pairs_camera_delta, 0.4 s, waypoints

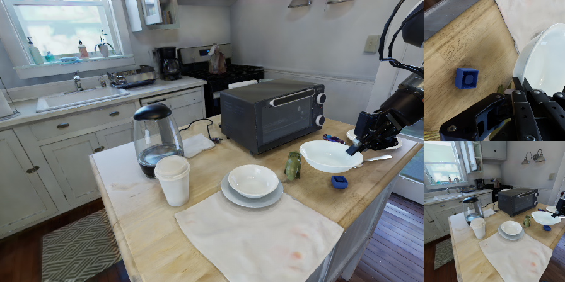R 353 26 510, -61 73 31, -79 -53 -32, 4. Camera 404, -6 -89 -46

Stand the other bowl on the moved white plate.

position x=+133 y=-56 z=+97 rotation rx=+0.9 ry=+1.6 rz=+1.1 grip=-4
